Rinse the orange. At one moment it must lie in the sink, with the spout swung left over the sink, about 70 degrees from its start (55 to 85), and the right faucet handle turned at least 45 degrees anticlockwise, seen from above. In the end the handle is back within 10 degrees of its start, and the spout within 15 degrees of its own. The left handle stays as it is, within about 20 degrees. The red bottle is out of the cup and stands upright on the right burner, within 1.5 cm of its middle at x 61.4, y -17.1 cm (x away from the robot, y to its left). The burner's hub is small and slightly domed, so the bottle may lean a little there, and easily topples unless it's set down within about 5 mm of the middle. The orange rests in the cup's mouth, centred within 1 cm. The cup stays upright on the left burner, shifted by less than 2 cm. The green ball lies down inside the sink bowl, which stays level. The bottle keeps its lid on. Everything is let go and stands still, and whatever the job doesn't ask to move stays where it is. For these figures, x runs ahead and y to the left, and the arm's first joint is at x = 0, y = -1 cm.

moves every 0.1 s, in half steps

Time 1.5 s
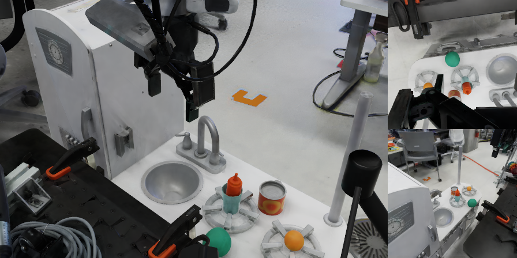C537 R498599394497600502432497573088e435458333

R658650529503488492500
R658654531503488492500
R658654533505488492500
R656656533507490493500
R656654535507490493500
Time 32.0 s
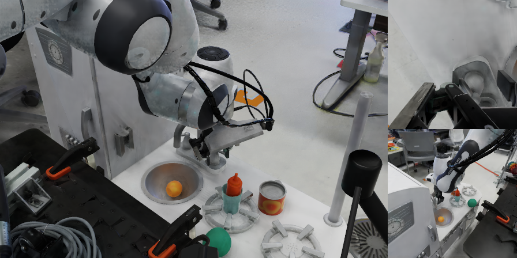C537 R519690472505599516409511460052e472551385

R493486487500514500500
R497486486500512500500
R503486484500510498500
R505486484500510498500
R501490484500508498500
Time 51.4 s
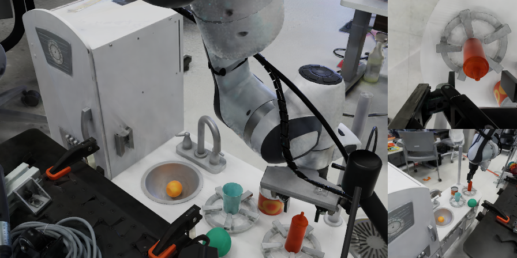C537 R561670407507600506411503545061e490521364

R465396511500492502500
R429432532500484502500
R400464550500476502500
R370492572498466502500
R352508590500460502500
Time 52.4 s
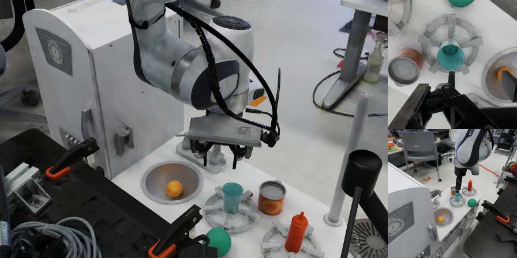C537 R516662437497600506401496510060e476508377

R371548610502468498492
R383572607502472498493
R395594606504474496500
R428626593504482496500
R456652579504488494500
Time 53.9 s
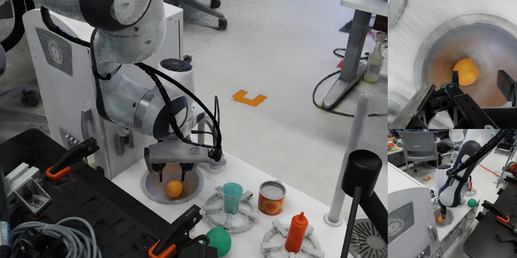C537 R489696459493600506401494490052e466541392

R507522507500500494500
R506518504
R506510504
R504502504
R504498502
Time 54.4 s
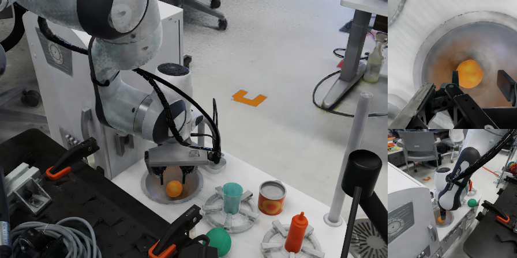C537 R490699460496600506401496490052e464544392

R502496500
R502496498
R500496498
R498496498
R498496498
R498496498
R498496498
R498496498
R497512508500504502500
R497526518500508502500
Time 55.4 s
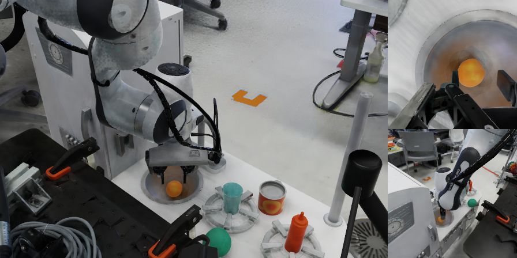C537 R490699460496600506400497491052e464546392

R496552522500508502500
R494576524500506502500
R491580517
R491576515
R495554514
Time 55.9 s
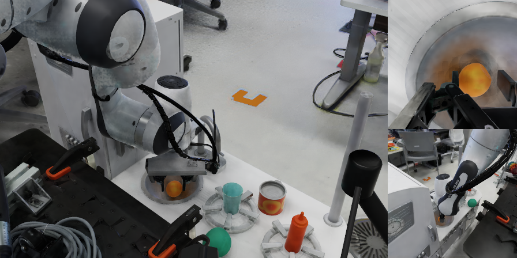C537 R490709462497600507400497494052e462555392

R497534514
R499518512
R497510510
R495508508498502504460
R494506505498502502460
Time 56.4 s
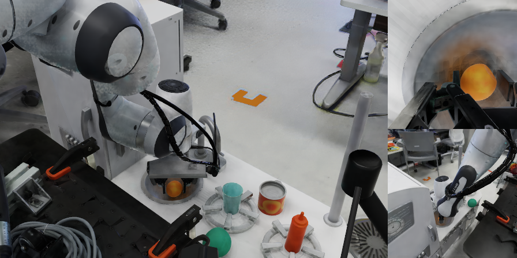C537 R490711463496600507400497494046e461559391

R494506504500502502460
R494506502500500502460
R496506500500500500460
R496506500500500500460
R496506500
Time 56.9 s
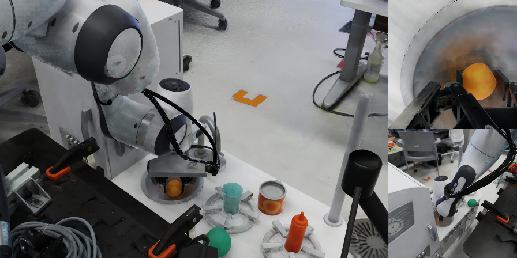C537 R490711464496600506400496495043e461560391

R496506500
R496506498
R496506494
R496488494
R496472494
R497432490
R497392488
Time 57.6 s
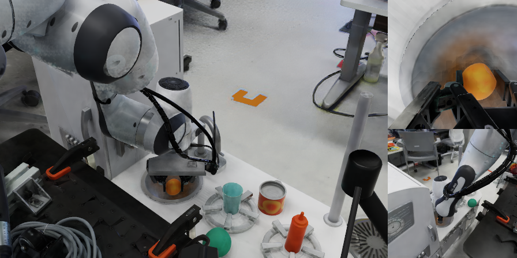C537 R490710465496600506400496495043e461557391

R502344474
R503308458
R528304428498510500490
R552314398498518498490
R585338370496528498490
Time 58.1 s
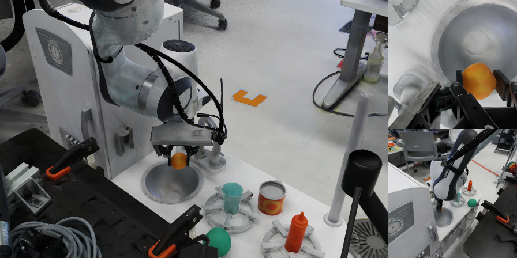C537 R496685463497600507400497499043e465534392

R604358354496532496490
R610390352498536496490
R610414360498536496490
R596452379500532498490
R584478398500528498490
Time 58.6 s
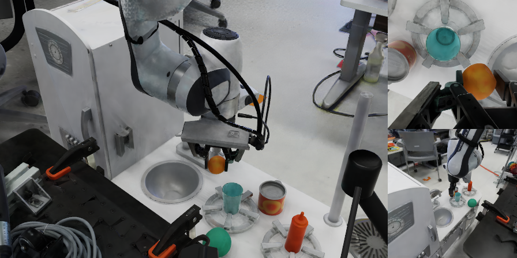C537 R519672442500600505402499520043e473518383

R560494425502520498490
R543500443502514498490
R519498465502508498490
R508494481504504496490
R503490490
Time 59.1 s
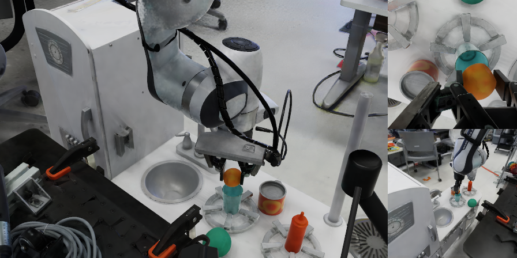C537 R526673435500600505404499527043e477519380

R501488492
R501488490
R499488490
R497488488
R497488488
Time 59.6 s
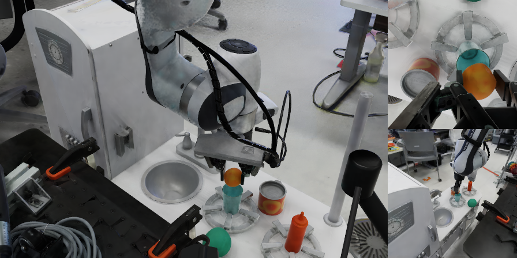C537 R526673435502600506404500528043e477519380

R497486490
R499486492
R498486496
R498492498
hold
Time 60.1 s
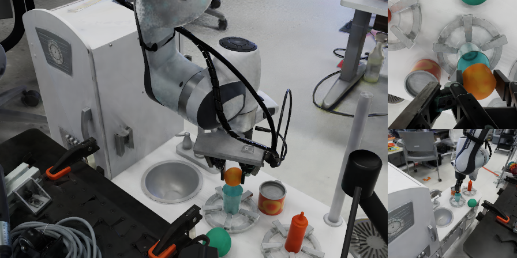C537 R526671433502600507404501528043e477517379

hold
R498504502
R500504502
R500504504
R500504504
R502504502
R502504502
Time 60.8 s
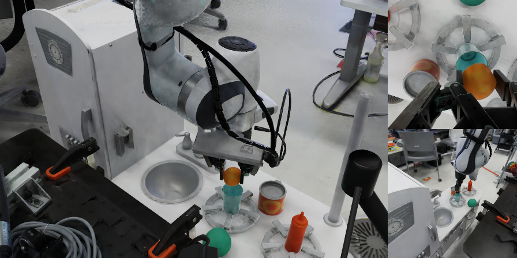C537 R526671433502600507404500528043e477517379

R502504502
R502504502
R502514498
R502524496
R502532496
R504538496
R508538503
R509536507
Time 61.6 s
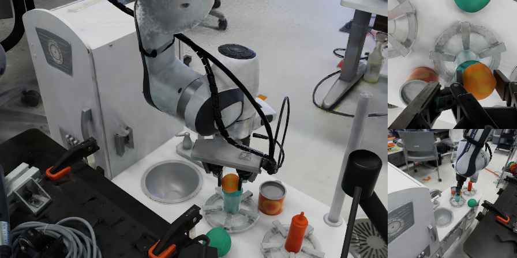C537 R525675432501600505404499529043e478519379

R511528509
R511520509
R511514511
R511510509
R511508509
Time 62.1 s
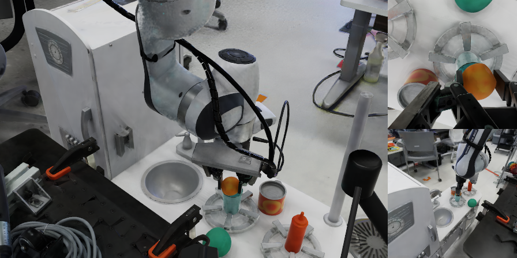C537 R525677432501600505404499529043e478521379

R511508509
R509508507
R506508504
R504506502
hold
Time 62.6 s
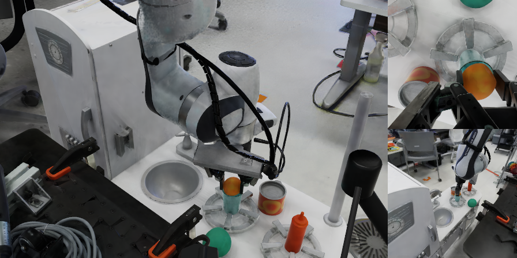C537 R526678433502600506404500528043e479523380

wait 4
R498496498
R498496498
R498496498
R498496498
R498496498
R498498498498502502514
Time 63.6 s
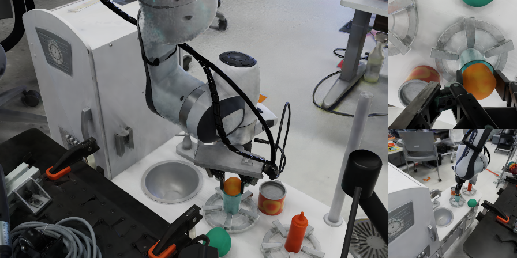C537 R526679433502600507404500528043e479523380

R498496498498502502513
R498496498498502502513
R498498498498502502507
R498498498
R498498498
R498498498
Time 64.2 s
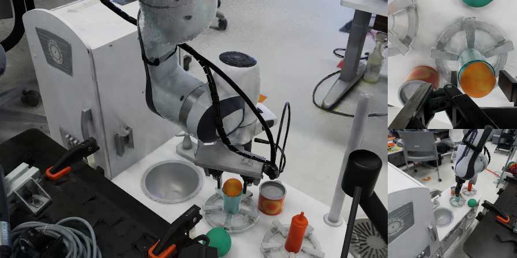C537 R526679433502600506404500528056e479523380

hold
hold
hold
hold
R500484500500500500532
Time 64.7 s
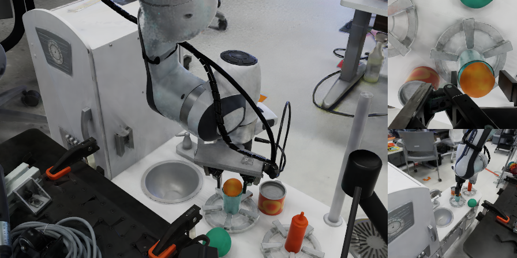C537 R526678433501600506404500528056e479522379

R500468500500500500532
R498440496500498500530
R493420489498498500521
R479426458494492505512
R468440429489486509500
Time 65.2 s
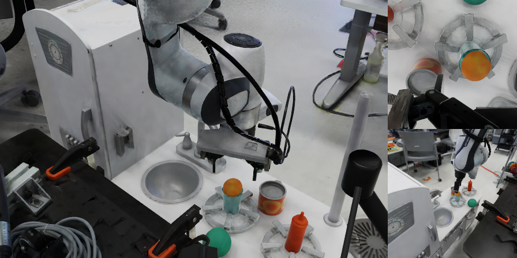C537 R527669433501600505404499528088e478515378

R455464390483476513500
R449480361479468516500
R449504361481466516500
R454522376483468515500
R467550413487476509500
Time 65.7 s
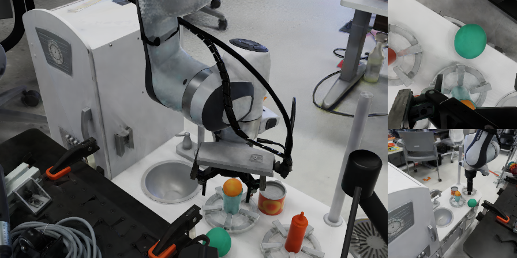C537 R520668412491599492401492515088e479508373

R476574446492482505500
R486578475498486502500
R495578492500488500500
R506560502502490498500
R513542509504492496500
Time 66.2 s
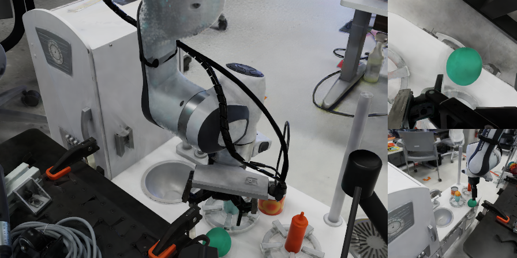C537 R515678406487598488401489512088e481514373

R517528509504492494500
R515520509504492494500
R513516507504492494500
R511518507504492494500
R510516505504494496500
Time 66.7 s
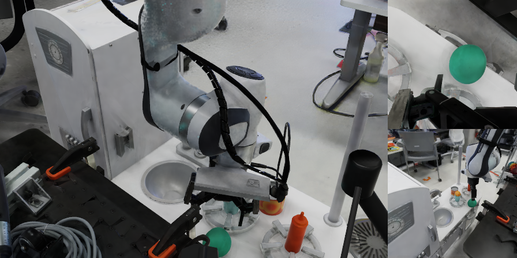C537 R517679407489599489401490510088e482515374

R508514503502496496500
R504508500
R504502500
R500498502
R500496502
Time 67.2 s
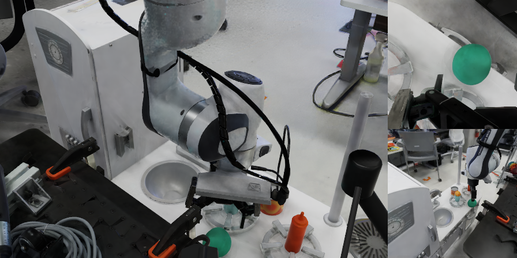C537 R518681407490599490401491508088e482517374

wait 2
R498498498
R498498498
R498498498
R498498498
R498496498
R496516496
R495534494
R491564489
R493590489
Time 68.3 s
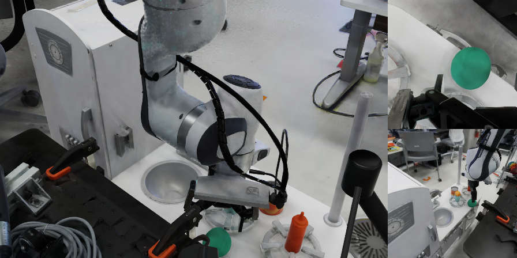C537 R516684405490599489401491508088e482520375

R496592494
R500586498
R504558502
R507534507
R509516509502500498460
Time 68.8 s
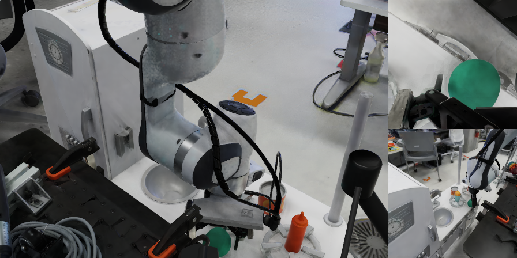C537 R515695404490599489401491508087e483529376

R509508509502500498460
R507506507502500500460
R504508504500500500460
R500508502500500500460
R498506500500500500460
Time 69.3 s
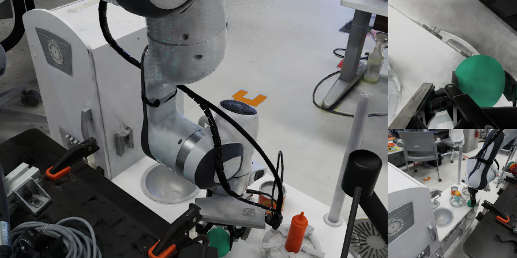C537 R516695405490599489401491508054e483530376

R498506500500500500460
R498504500500500500460
R498502500500500500460
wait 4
R498486500
R500470500
R502434504
R502398506
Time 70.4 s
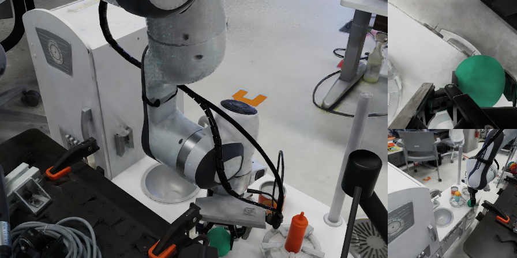C537 R517694405491599490401492508054e483529376

R490378521
R473368532502498502490
R441392559504498504490
R415420579504498504490
R399446606506498504490
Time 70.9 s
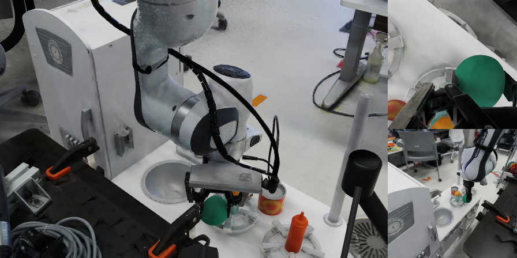C537 R513681418493600494400493505054e479519378

R394464626508498503490
R402472641510498503490
R417476654512498501490
R433482655514500499490
R442492652514500499490
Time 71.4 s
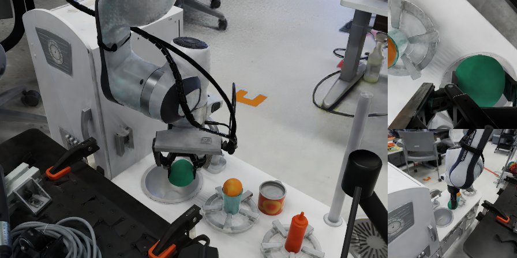C537 R495677445493600502400493499054e470520386

R454520625512502501490
R466544602508502503490
R483576563504504502490
R495600538
R502612520500506502490
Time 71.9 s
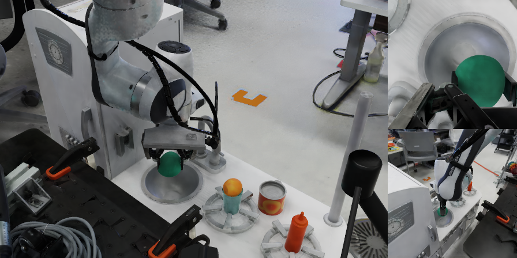C537 R488688459493600506400493497054e465532391

R507614515
R509598515
R511582519
R510560521
R510544521
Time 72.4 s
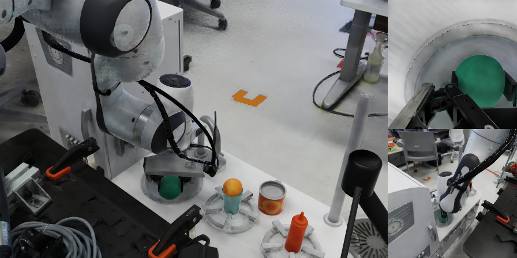C537 R488706458493600506400493498054e465550391

R511522519
R509506517
R509494515500500502522
R507490511498500502522
R503488508498500502522
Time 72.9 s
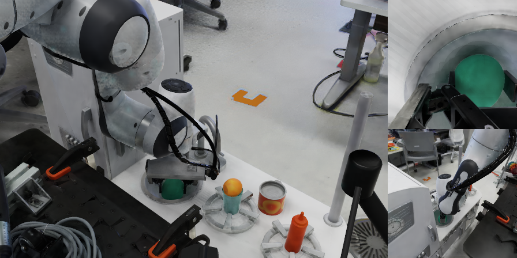C537 R490708461493600507400493499064e464555390

R500492502498500502516
R496496498498500502507
R496498496
R498498494
R502498496
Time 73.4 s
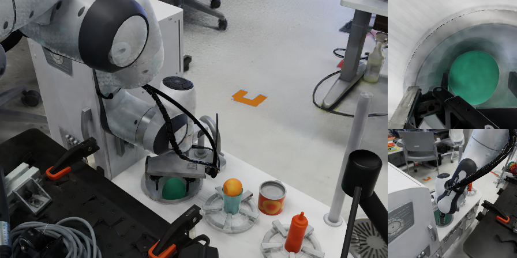C537 R489708461492600506400492499076e463555391

R502496496
R500496496
R498496498
R498496498
R498478498
R498458498
R498414496
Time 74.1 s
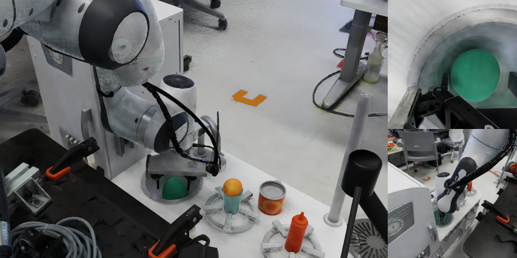C537 R490706462493600506400493499076e464551391

R497378492
R500334480
R501306464
R500306452500500502512
R497316444500502502512
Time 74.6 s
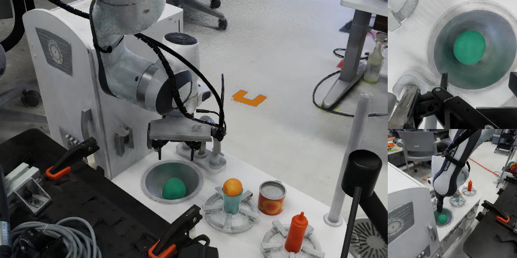C537 R493679462494600507400494498082e465528391

R490356445500502504511
R484394451
R479438462
R478468474
R481486484
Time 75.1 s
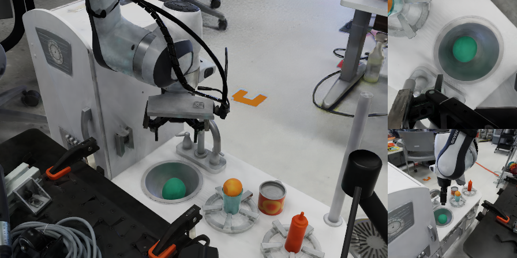C537 R493663456493600506400493499088e465510386

R485494493
R490494499
R492494501
R496492502
R498494502
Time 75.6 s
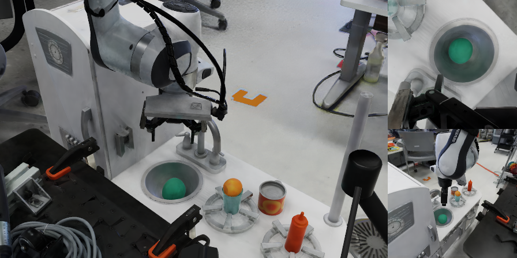C537 R491663456492599506400492499088e466509386

R500496502
hold
hold
R502502502
R502502502
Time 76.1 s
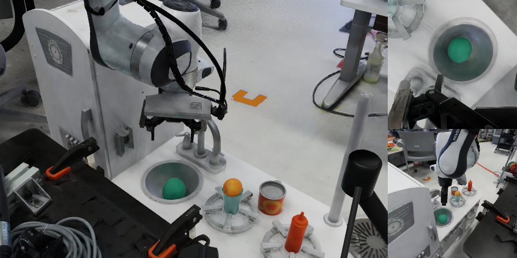C537 R491662456491599507400491499088e466509385

R502502502
hold
hold
hold
hold
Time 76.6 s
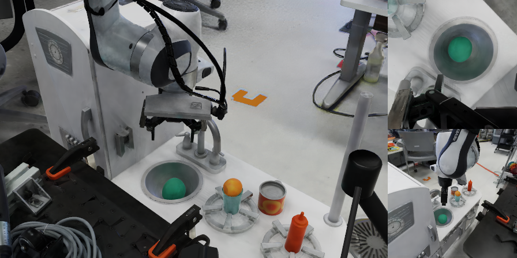C537 R491662456492599507400492499088e466509385

hold
hold
hold
hold
hold
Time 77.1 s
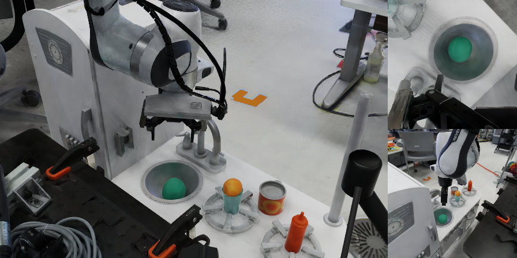C537 R491662456492599507400492499088e466509385

hold
hold
hold
hold
hold
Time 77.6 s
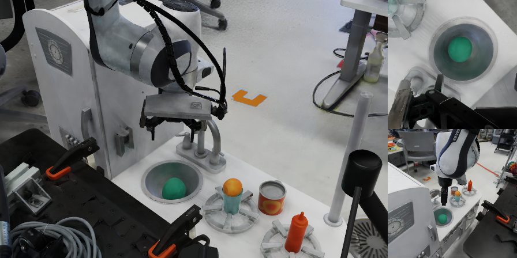C537 R491662456492599507400492499088e466509385

done
